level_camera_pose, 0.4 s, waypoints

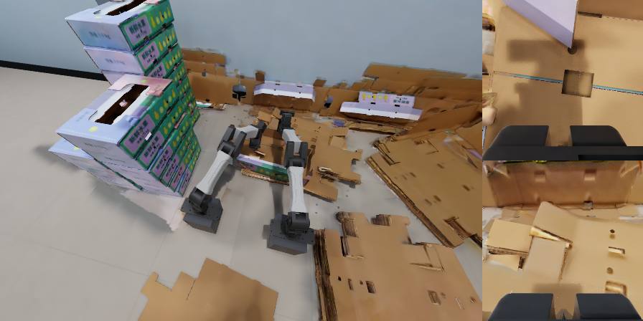R 297 816 838, 15 49 86, 98 2 -19, 0. L 94 891 695, 6 93 37, 98 2 -21, 0. Camera 959, 0 83 56, 100 0 0
R574704460515549586598502481000 L523723424506593537598502479000

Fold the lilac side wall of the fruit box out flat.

R577715462517544588598501480000 L524722423507593536598501478000
